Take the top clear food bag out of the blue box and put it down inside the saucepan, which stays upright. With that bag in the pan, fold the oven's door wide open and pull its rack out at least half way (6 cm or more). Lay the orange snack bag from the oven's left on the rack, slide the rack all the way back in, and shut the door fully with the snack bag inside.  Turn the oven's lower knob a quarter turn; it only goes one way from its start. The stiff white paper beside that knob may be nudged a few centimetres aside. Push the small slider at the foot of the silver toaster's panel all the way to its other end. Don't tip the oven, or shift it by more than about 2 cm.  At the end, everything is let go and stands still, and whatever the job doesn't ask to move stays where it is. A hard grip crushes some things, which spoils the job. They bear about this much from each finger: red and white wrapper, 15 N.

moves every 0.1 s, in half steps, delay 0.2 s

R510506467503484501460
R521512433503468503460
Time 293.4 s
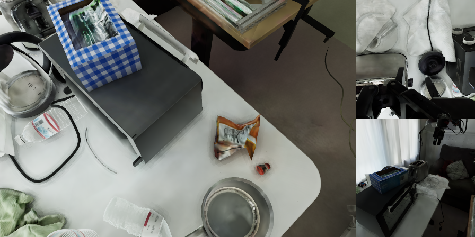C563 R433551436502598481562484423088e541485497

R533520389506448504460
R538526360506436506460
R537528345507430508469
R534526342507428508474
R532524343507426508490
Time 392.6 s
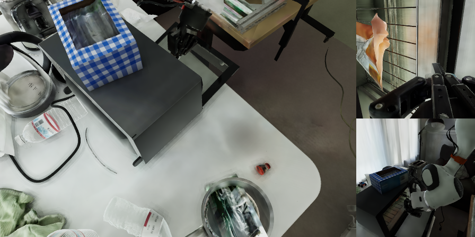C563 R491631360453574452551567553000e525491453

R501504497
R501504497
R501504497
R501504497
R501502497
R527494510499500503530
R552484522496500506530
R553482526494500506528
R569470535490502508515
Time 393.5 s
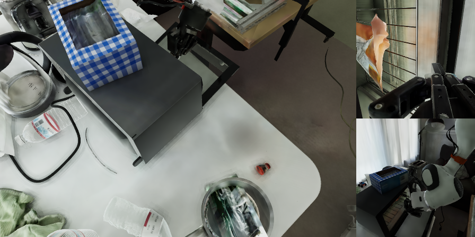C563 R492631360453574452551567554008e525490453

R576460543486504507500
R585454549484506508500
R568460542487508505500
R569460546486508507500
R570460548486508507500
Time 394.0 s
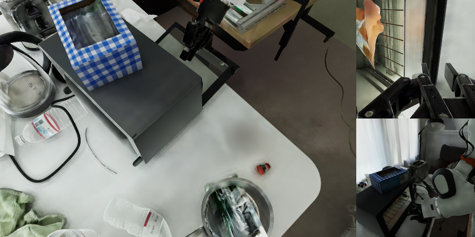C563 R504628365450569448545572553029e528488459

R577460552484508508500
R563468542487506505500
R561484549485506505500
R559502554485506505500
R566516562486508507500
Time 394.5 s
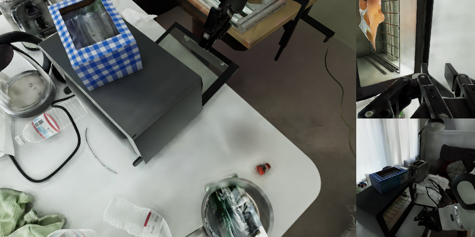C563 R516624371447563444541577548029e532485467

R561540561486506507500
R552558558487506506500
R540580554491506503500
R524570538494506502500
R521574531494506502500
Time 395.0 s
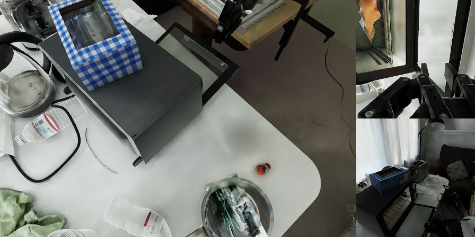C563 R526628381443556439537583542029e537486467

R519572525494506502500
R523566517492504503500
R515560499494502500500
R504550486
R496540476
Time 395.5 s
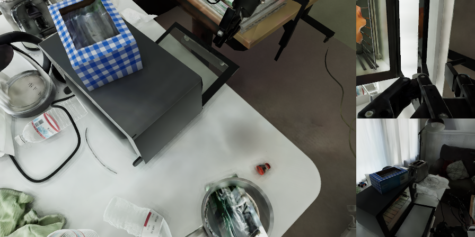C563 R528640388441553439535585539029e542491453

R494528477
R490522478
R491520480
R489520481
R488520483
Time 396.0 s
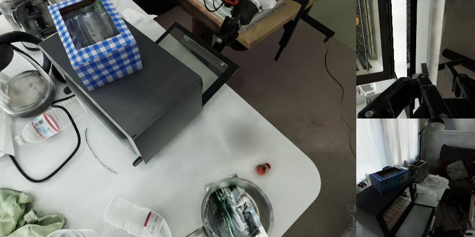C563 R527644386441552439535585539029e544494446

R488522483
R488522483
R493520486
R496518489
R499514492
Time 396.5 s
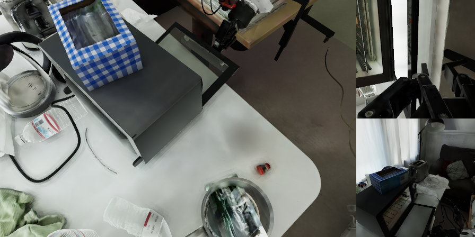C563 R525646384441552439535585539029e543495444

R500512494
R500512494
R500510494
R499510496
R499508496
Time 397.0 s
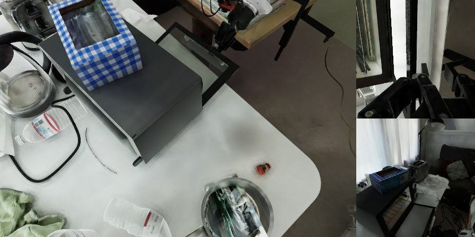C563 R525646383441552439535585539029e543496443

R499506498
hold
hold
R502496499
R503496501
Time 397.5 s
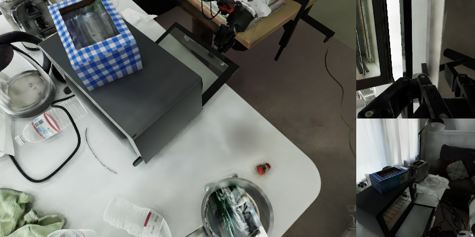C563 R524648382441552439536585538029e543497441

R503496501
R503496501
R501496502
R503496501
R501496502
R499466498506500494500
R496438495513500489500
R488408489519500483500
R476384487523500479500
R463370485523502479500
R455362480521504480500
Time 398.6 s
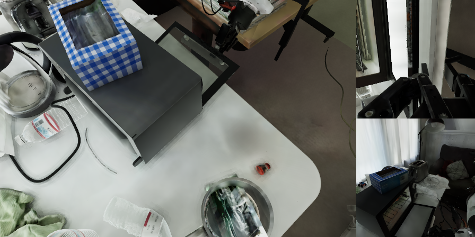C563 R526645380445560442541580543029e540493448

R448366473519504481500
R445378468519502481500
R442390461519502481500
R441400451521500480500
R439408439520500478500
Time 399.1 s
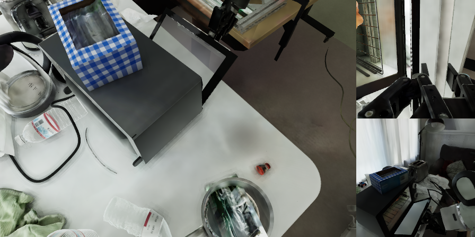C563 R519625376453575453552566554029e531485471

R435414429518500479500
R426424422516498480500
R422432417516498480500
R438450431510498486500
R440464430512498487500
